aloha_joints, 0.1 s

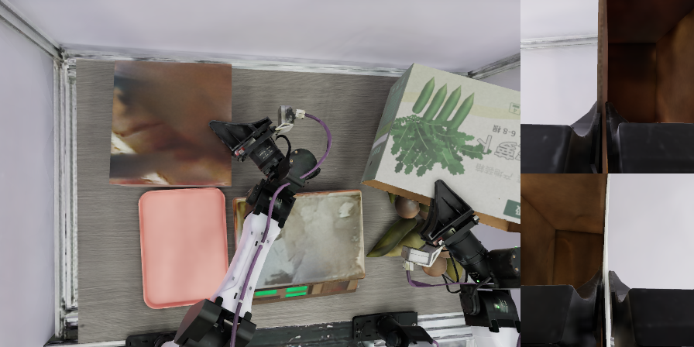R joints -7 74 50 4 -40 -113, 417 -265 267, 78 57 -25, 9 29 95, 5. L joints -31 133 102 12 -69 73, 549 181 188, 76 63 -12, -10 -7 -99, 4. Camera 455 204 852, -1 -17 -99, 0 -99 17
[-0.544, 2.329, 1.786, 0.216, -1.209, 1.273, 0.05, -0.116, 1.284, 0.873, 0.075, -0.704, -1.979, 0.06]

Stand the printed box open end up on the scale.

[-0.499, 2.261, 1.799, 0.008, -1.102, 1.039, 0.00, -0.029, 1.263, 1.044, -0.208, -0.617, -1.809, 0.00]
